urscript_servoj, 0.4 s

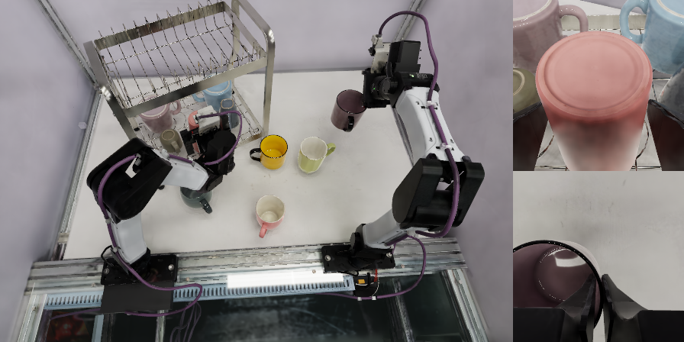R joints -8 88 80 -40 -6 -6, 400 -352 218, 69 1 -72, 0 -100 -1, 7. L joints -45 109 46 49 -69 -12, 396 135 124, 91 42 -7, 42 -91 -1, 90. Camera -155 -4 857, 47 -3 -88, -6 -100 0
servoj([-0.1437, 1.5297, 1.3966, -0.6903, -0.1130, -0.1119]) # right
rq_move(235) # right
servoj([-0.7845, 1.9024, 0.8078, 0.8535, -1.2063, -0.2111]) # left
rq_move(2) # left

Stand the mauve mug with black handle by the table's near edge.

servoj([-0.4301, 1.0817, 0.8891, -0.6862, -0.3450, -0.4179]) # right
rq_move(255) # right
servoj([-0.8814, 1.7768, 0.7898, 0.6440, -1.3045, -0.2923]) # left
rq_move(0) # left
